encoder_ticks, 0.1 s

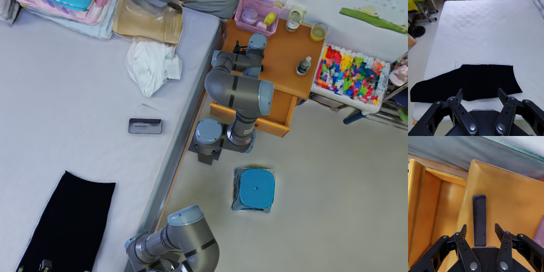R joints -173 -99 -132 -35 91 -99, -72 -788 24, 2 -8 -100, 28 -96 8, 72. L joints -44 -54 -110 -85 70 42, 382 410 416, 48 0 -88, -1 -100 0, 88. Camera -100 10 1718, 7 -21 -98, -94 -33 0
85,927,549,1649,3079,919,72,1547,1431,795,1083,2841,2530,88

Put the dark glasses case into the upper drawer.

85,913,546,1667,3079,919,72,1547,1431,795,1083,2841,2530,88
